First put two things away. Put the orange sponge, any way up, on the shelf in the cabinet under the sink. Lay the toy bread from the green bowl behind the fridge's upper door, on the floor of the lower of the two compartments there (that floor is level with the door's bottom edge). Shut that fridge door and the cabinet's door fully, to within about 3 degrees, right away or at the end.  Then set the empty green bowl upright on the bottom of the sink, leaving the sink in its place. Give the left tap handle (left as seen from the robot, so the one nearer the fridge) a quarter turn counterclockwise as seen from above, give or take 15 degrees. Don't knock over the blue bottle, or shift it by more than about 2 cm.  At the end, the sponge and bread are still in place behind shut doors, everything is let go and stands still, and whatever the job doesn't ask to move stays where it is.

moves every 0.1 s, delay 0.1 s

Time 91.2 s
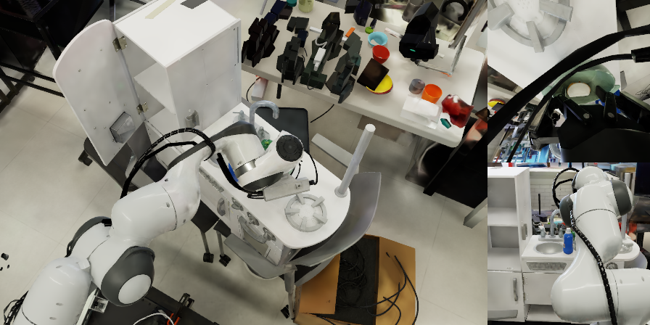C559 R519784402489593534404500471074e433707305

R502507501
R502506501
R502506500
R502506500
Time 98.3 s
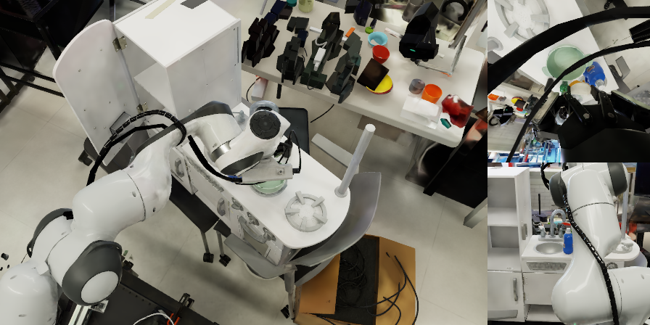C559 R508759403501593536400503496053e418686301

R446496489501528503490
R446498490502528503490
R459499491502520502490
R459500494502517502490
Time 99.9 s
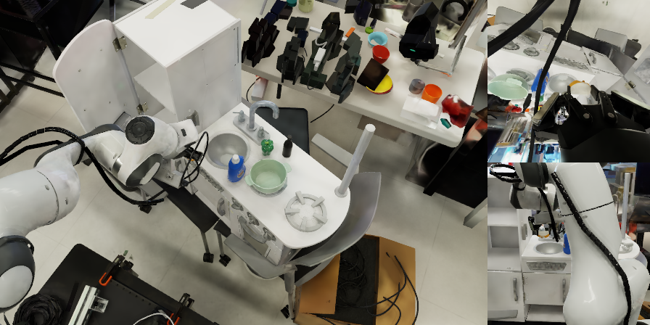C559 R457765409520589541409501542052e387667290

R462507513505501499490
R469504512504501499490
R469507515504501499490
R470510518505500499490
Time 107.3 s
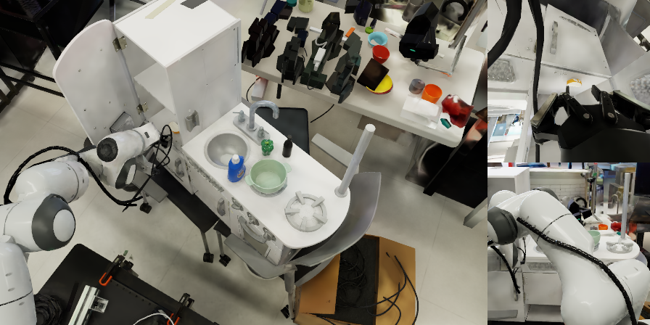C559 R425804454527570566408500538053e380707322

R485482460498506501500
R480486461498506502490
R476490462498507502490
R472492461498508502491
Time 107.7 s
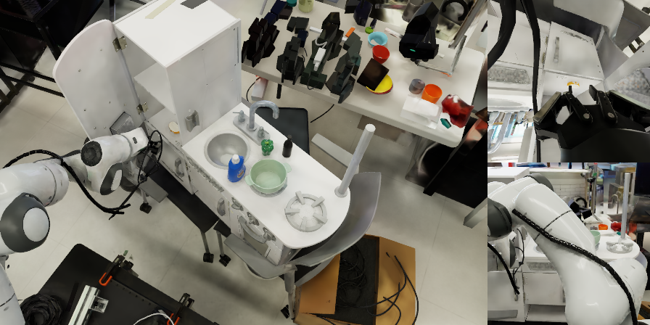C559 R419800443530573562409501542042e371698317

R476493469498507502500
R472494470498506503490
R472494470498507503490
R470494467497507503490
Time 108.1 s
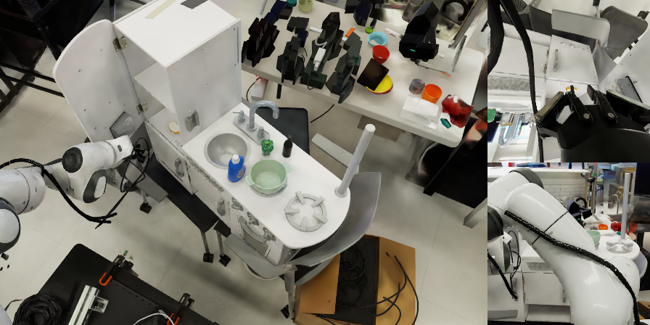C559 R409800433533574558412501548029e359694310

R475494474498506503500
R472494474498506503489
R471495473498507503489
R468494470498507503491
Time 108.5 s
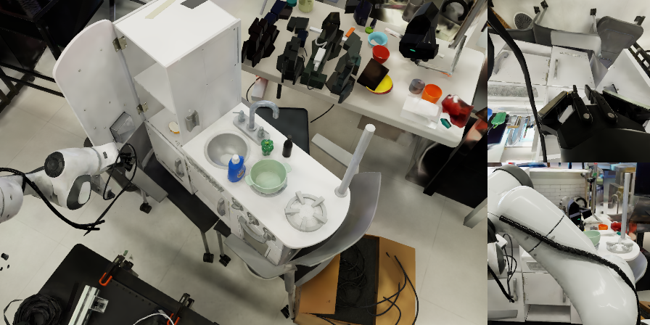C559 R401801424535577554415501553016e348692304

R473493477499506502500
R470494477499506502490
R470495477499507502491
R467495476499508502492
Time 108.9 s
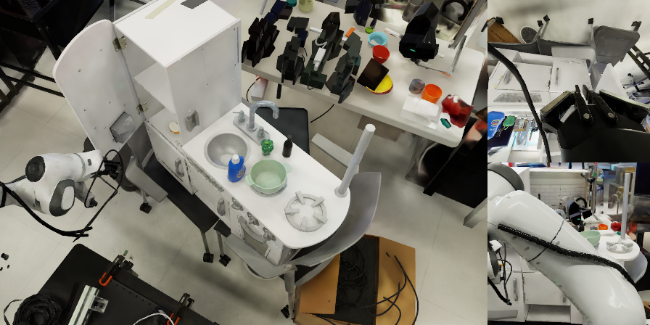C559 R392800417536579550418501557011e339692296

R473495483500506501500
R469496492501509501493
R465497499501512501493
R460496505500515501495
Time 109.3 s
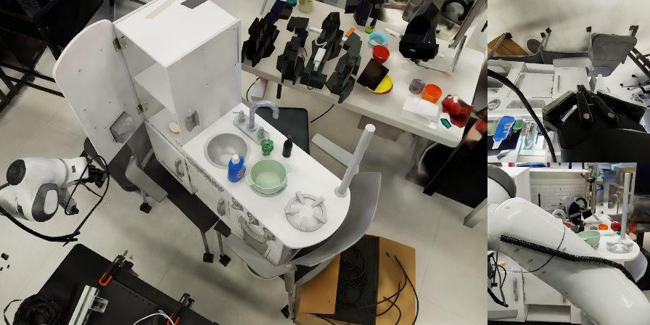C559 R382801409537582544423501563003e331693288

R455496519501516500500
R454495532502517499500
R460496539502517498500
R470496550502517497500
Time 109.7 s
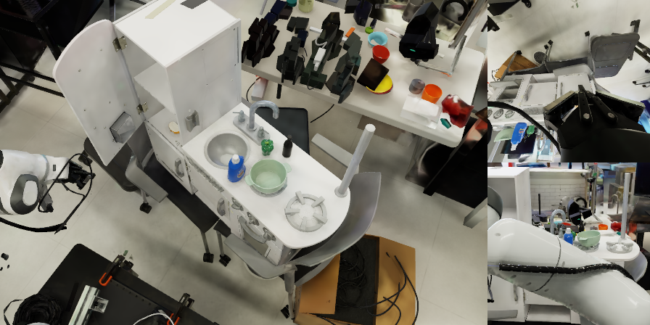C559 R370801408541584535435500576000e322700282

R478496557502517497500
R484497559502515497500
R495497562501513497500
R505497563501510497500
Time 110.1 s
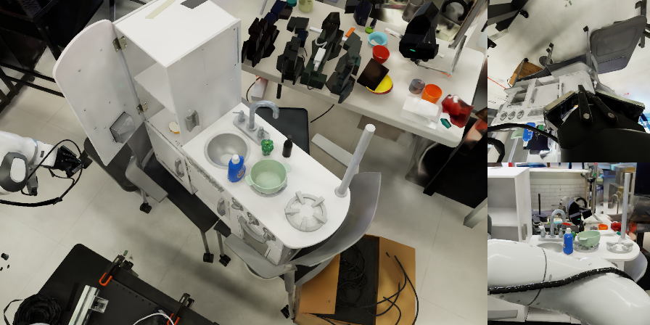C559 R364800420548583527452500588000e321712290

R510497563501509497500
R507498551501506497500
R513500532501501497500
R519502514501497496500
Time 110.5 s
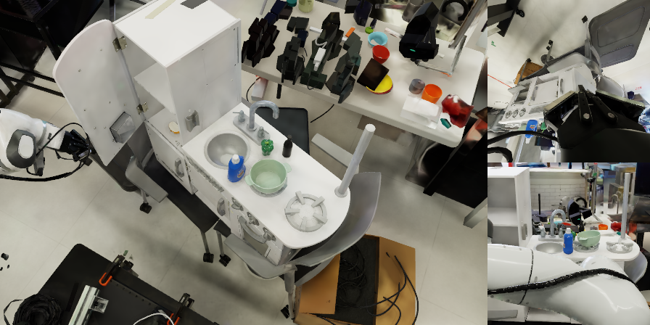C559 R371798433552582523460500592000e327718300

R515503504501496497500
R521501498502492497500
R527500493502489496500
R522499492502489497500
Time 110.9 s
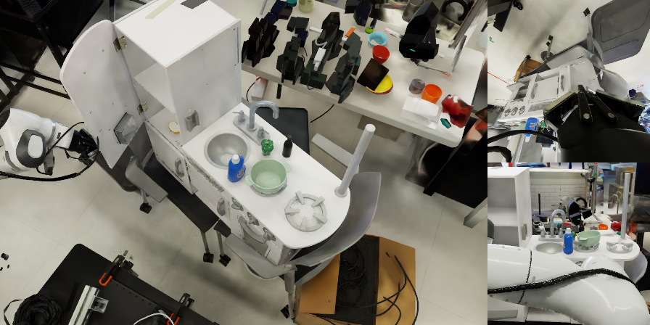C559 R378799432554581524459501591000e328719302

R524498488501488498500
R526497488501486500500
R518497491501488501500
R522498492501487502500
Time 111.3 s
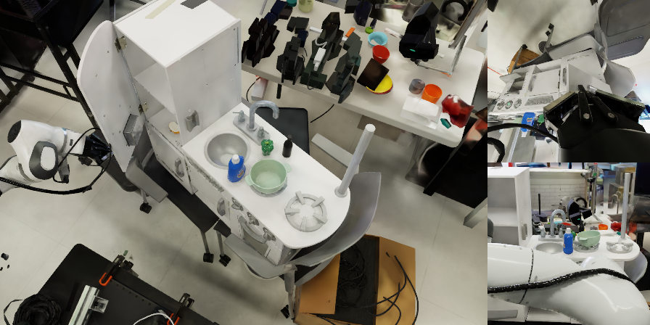C559 R392799428557577530451503587000e327716300

R524498494502486502500
R517499498502488503500
R523499500502487503500
R526498504502486503500
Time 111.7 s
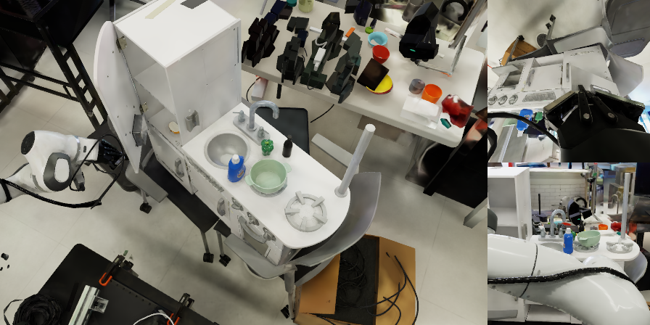C559 R400799425556575535444504583000e329712300

R521497506502488503500
R525496509503488503500
R528494513504486502500
R521494513504488503500
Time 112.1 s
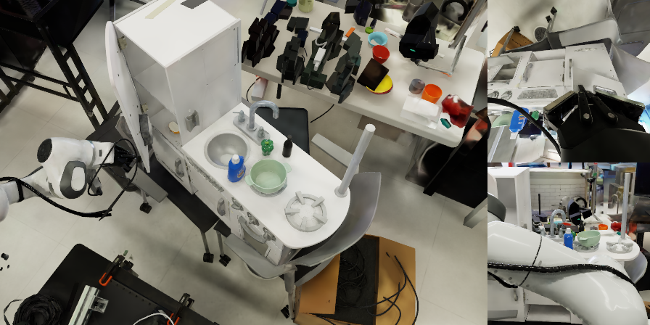C559 R412800425553574541435504576000e336707304

R525493516504488502500
R528492519504487502500
R522491518503488501500
R526490522504488501500
